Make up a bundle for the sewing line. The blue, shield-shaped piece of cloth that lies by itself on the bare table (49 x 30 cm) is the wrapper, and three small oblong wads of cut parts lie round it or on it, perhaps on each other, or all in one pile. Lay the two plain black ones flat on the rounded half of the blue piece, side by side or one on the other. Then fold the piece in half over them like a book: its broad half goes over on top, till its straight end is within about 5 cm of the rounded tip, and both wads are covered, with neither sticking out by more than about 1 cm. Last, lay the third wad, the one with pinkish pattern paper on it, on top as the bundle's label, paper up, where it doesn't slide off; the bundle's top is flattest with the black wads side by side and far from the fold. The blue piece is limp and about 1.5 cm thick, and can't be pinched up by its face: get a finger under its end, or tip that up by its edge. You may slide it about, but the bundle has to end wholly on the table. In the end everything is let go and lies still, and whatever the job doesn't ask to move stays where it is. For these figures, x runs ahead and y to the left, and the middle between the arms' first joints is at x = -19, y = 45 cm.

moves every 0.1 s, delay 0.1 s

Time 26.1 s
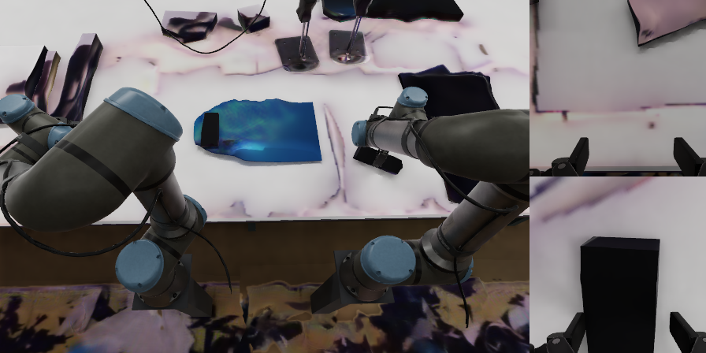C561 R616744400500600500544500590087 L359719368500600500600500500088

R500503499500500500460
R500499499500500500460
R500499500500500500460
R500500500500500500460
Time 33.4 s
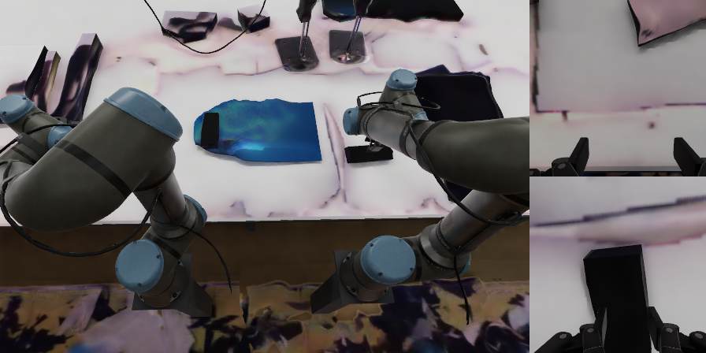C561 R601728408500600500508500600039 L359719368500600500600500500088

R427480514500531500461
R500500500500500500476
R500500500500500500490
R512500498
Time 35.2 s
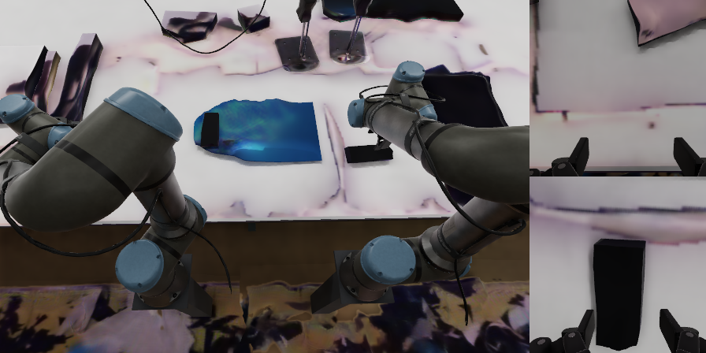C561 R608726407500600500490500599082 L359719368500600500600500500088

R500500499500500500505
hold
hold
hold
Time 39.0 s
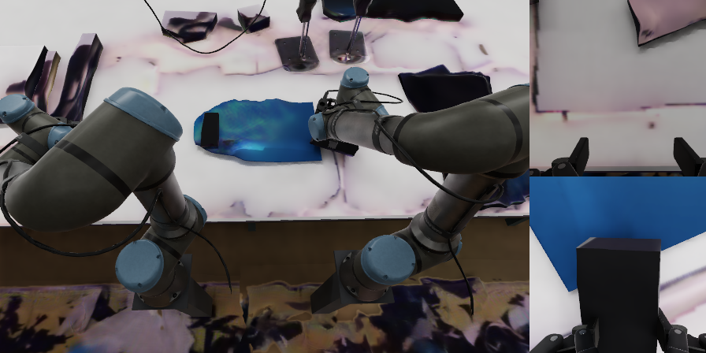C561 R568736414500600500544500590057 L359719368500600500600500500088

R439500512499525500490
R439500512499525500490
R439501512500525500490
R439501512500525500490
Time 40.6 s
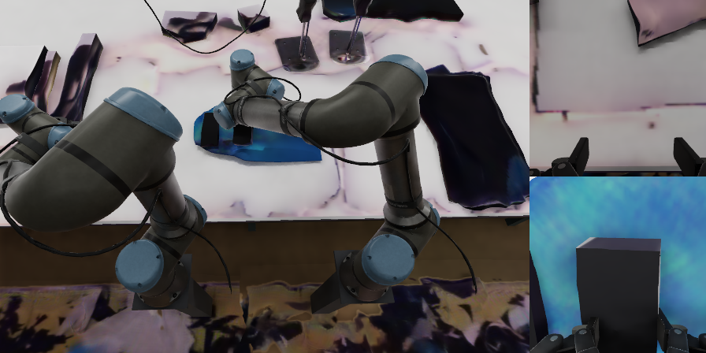C561 R486737432499600500600501499057 L359719368500600500600500500088

R470506506
R473506505
R480507503
R486509501
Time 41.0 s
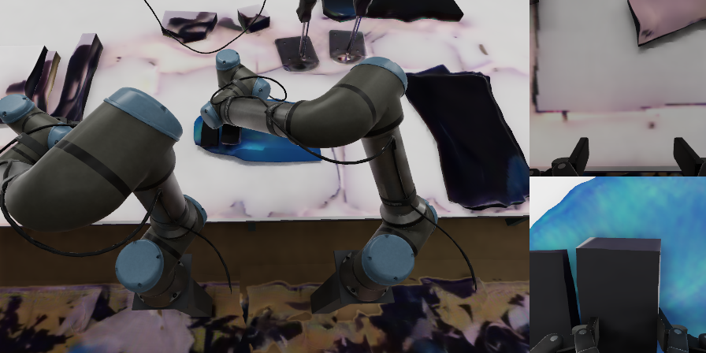C561 R476739434499600500600501500057 L359719368500600500600500500088

R493507500499500499514
R494505499500500500510
R497502499500500500510
R498502499500500500506
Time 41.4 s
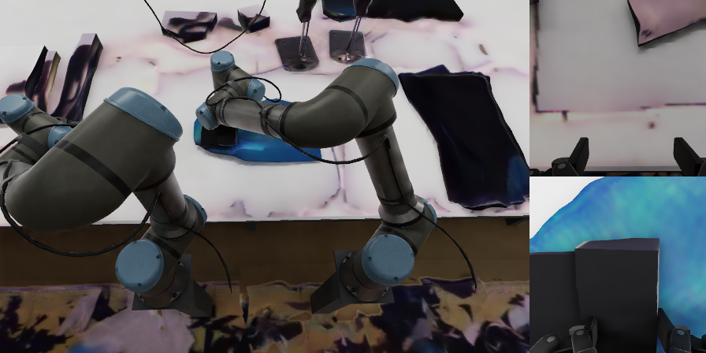C561 R473741434499600500600501500068 L359719368500600500600500500088

hold
hold
hold
hold
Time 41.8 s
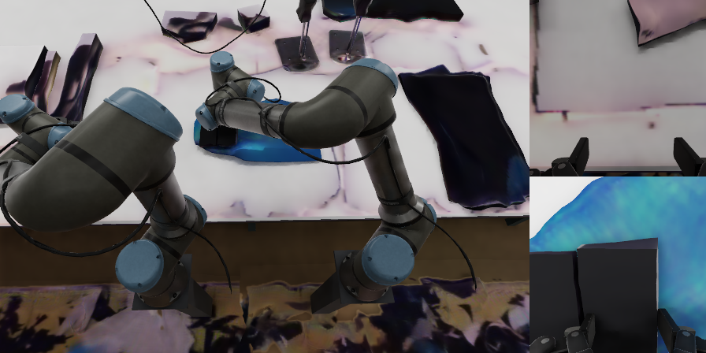C561 R473741434500600500600500500067 L359719368500600500600500500088

R503490500
R506478500
R522466500500500501483
R537462501500500502483
R558470499500498505483
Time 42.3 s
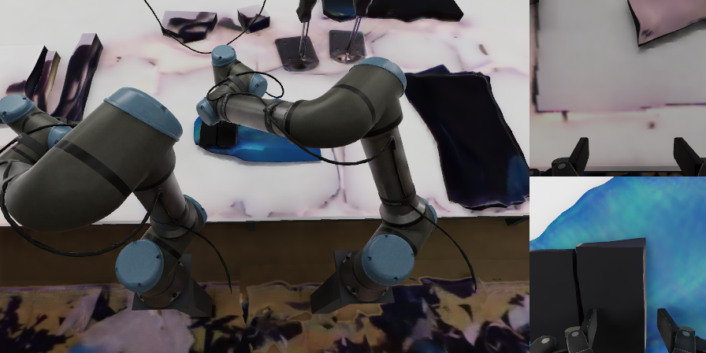C561 R480731433499600500600501500052 L359719368500600500600500500088

R566479499500496508500
R572491499499495509500
R572495499499495509500
R572500499499496508500
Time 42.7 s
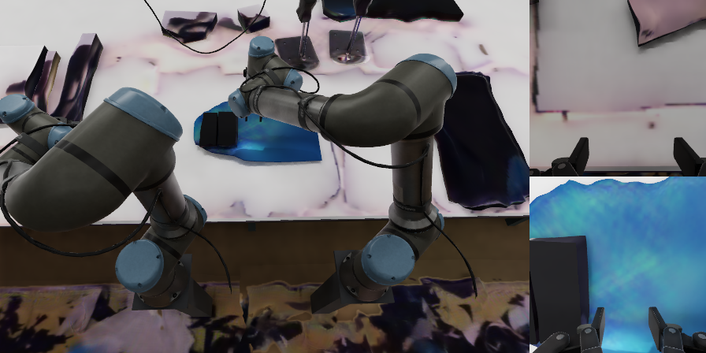C561 R504727433489599498599511505050 L359719368500600500600500500088

R573501499500496508500
R572502499500496507500
R572501498500496507500
R572501498499496507500
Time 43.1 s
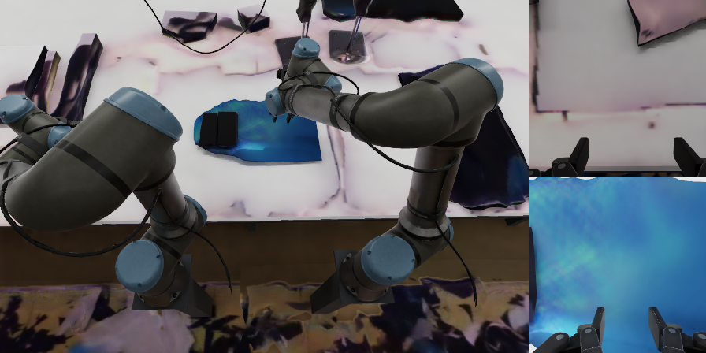C561 R530727432480598497597520511050 L359719368500600500600500500088

R571501499499497507500
R563502499500497506500
R554501498500497505500
R538500499500498504500
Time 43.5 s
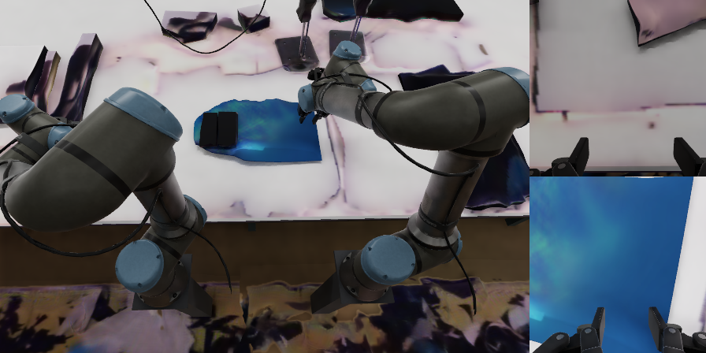C561 R553728431473596496595527514050 L359719368500600500600500500088

R527500499500499503500
R512500499
R505500499
hold
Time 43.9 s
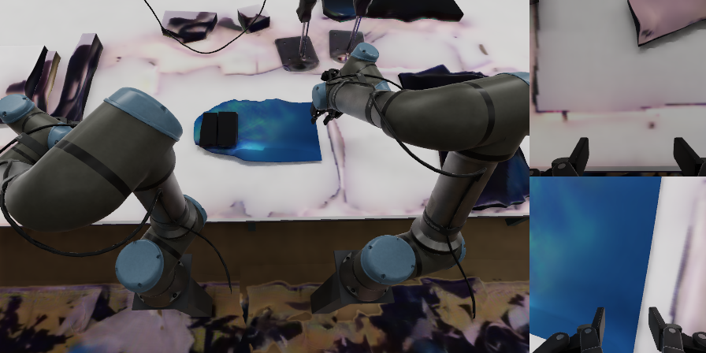C561 R560728431471595495594530515050 L359719368500600500600500500088

hold
R500511500499500503500
R499524500499499506500
R499533500499499505500
R498532500
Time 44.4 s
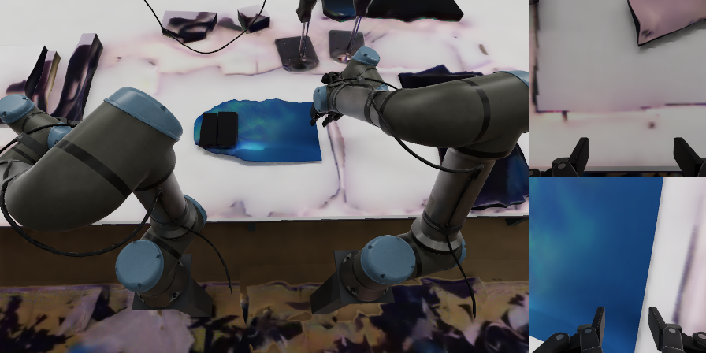C561 R559734431466594495592535516050 L359719368500600500600500500088

R498525500
R497520500
R495510499
R493505499
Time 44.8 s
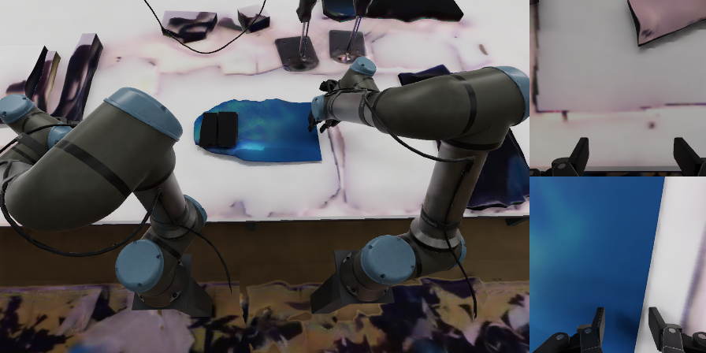C561 R558742431466594495592535516050 L359719368500600500600500500088

R492501499
R493501500
R493499500
R493498500
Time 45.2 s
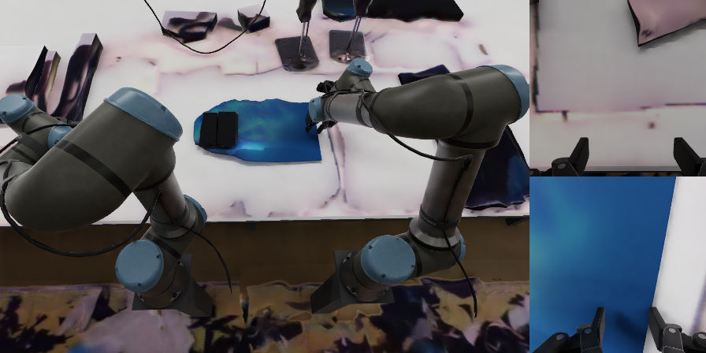C561 R556742431466594494592535516050 L359719368500600500600500500088

R493496500
R494495500
R494494500
R493495500
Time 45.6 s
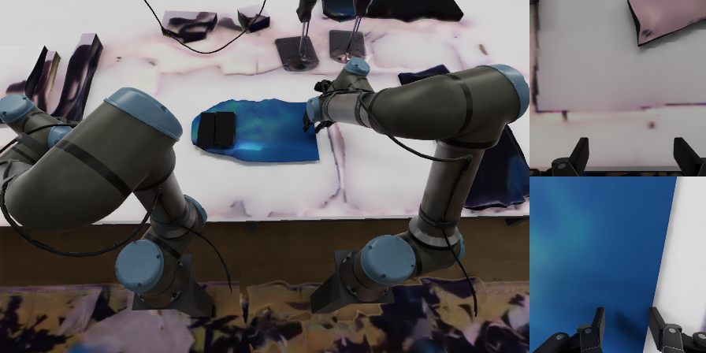C561 R553740431466594494592535516050 L359719368500600500600500500088

R493496500507500501500
R493497500515500502500
R494499499522500502500
R493499499522500501500
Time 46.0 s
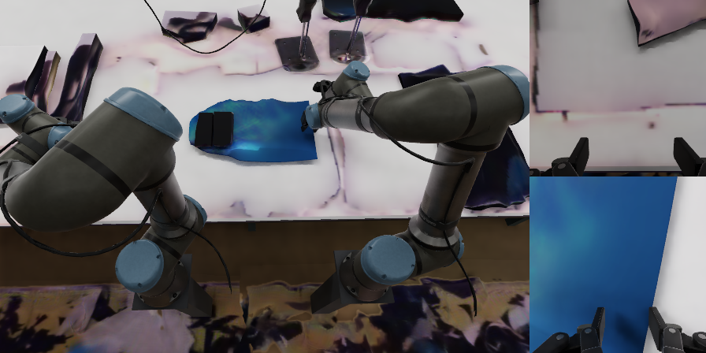C561 R551739431464593508592534521050 L359719368500600500600500500088

R493500499522500501500
R493500499522500501500
R493498500514504506500
R493496500505507510500
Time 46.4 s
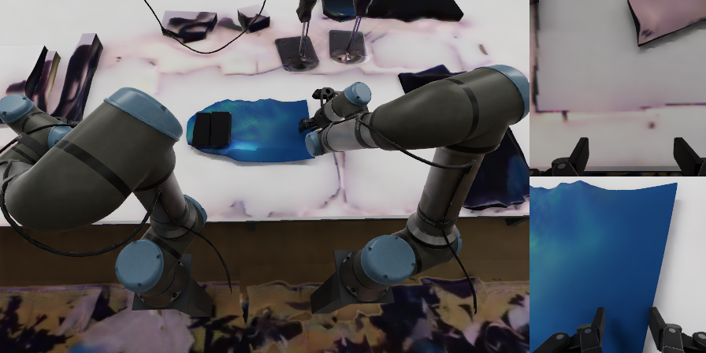C561 R548739430462587533591529529050 L359719368500600500600500500088

R492494501498509515500
R493495501499509515500
R493495501499509515500
R494495501500509514500
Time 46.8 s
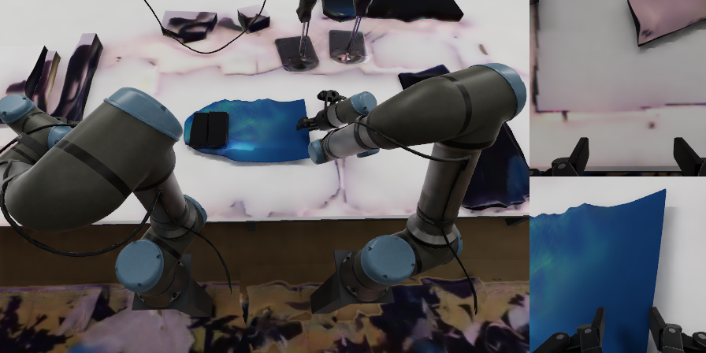C561 R545736431451579537587546518050 L359719368500600500600500500088

R494494501497508515500
R493493501494507516500
R493492502492506517500
R493492503493507517500
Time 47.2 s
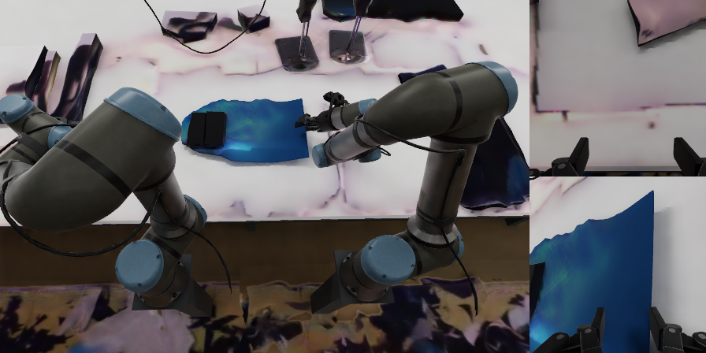C561 R543733431439570538577563507050 L359719368500600500600500500088

R491495502494503512500
R489498500495499508500
R487500500496496505500
R487501500496497505500
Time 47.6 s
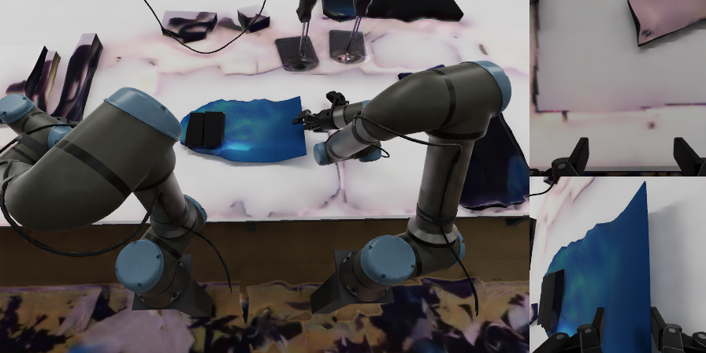C561 R539732432431564534568573502050 L359719368500600500600500500088

R492501500498498503500
R496501500
hold
hold
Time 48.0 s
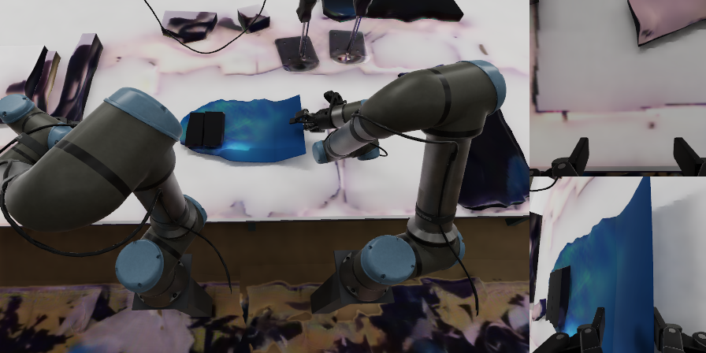C561 R537732432429562532566575502050 L359719368500600500600500500088

hold
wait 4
R499496500496498499460
R498492500493495499460
R497488499491493500460
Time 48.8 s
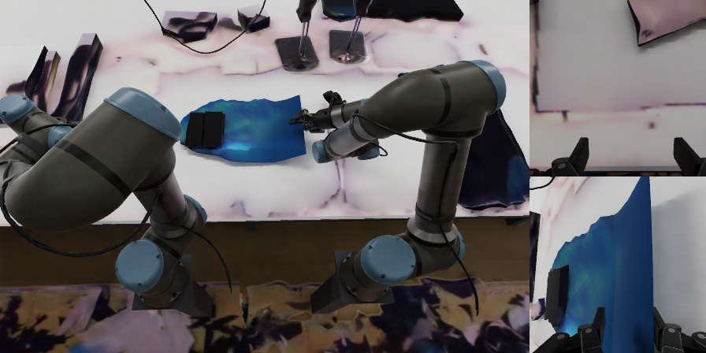C561 R536731431429565528567574500034 L359719368500600500600500500088

R498488500491493500466
R498488500494496500480
R499488500498499500490
R501485500500501494492
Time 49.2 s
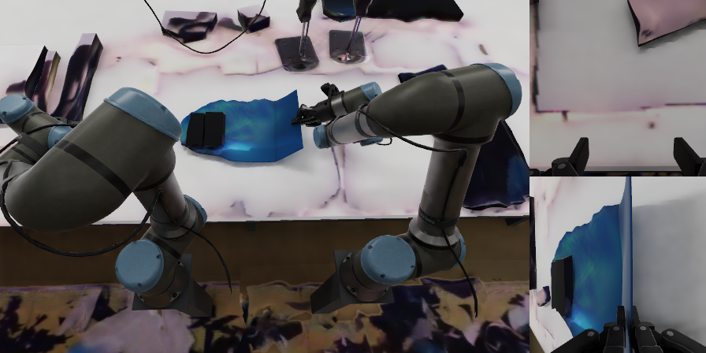C561 R535727431427566518567574499007 L359719368500600500600500500088

R504482499500500488493
R498476500500500479494
R491473500501499476494
R483466501500500476494
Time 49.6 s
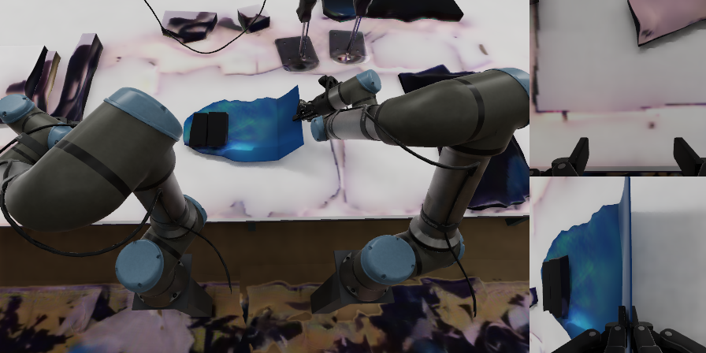C561 R535720431443580518581558498006 L359719368500600500600500500088

R484463501500500480494
R478457501500500482495
R474454500500500482495
R465451500500500482495
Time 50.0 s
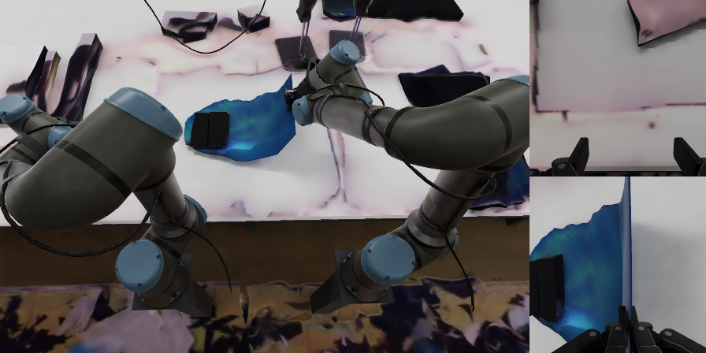C561 R527706432465592517593536498005 L359719368500600500600500500088

R461451500500500482495
R454455500500500483495
R451459500500500483495
R446470500500500484496
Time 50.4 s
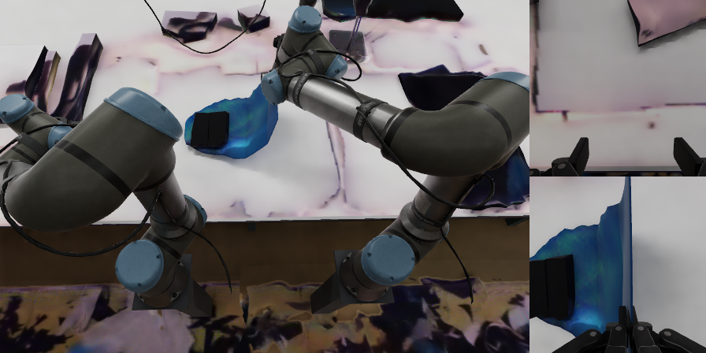C561 R511690432486598517599515498004 L359719368500600500600500500088

R443475500500500485496
R440486500500500486496
R438494500500500486496
R438506500500500485496
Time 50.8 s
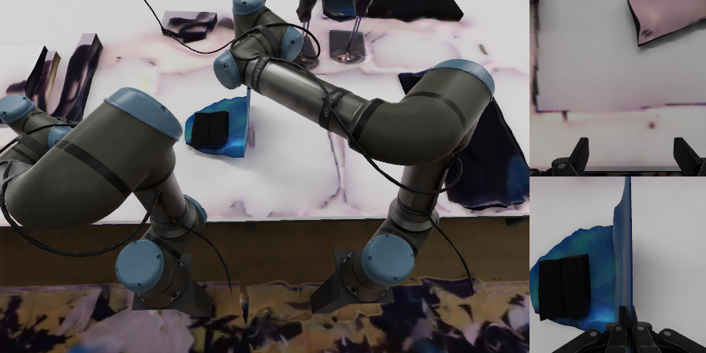C561 R490683432504598517600496498004 L359719368500600500600500500088

R439513500500500485496
R442523500500500485496
R445529500500500485496
R454534500500500485496
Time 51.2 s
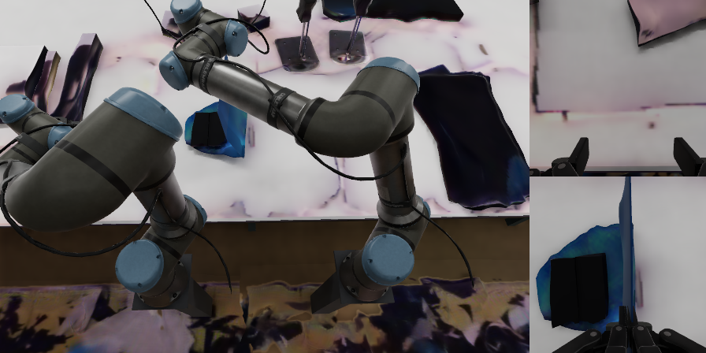C561 R468690433523596517597477498004 L359719368500600500600500500088

R461534500500500487496
R470534500500500488496
R473533500500500489496
R476532500500500491540
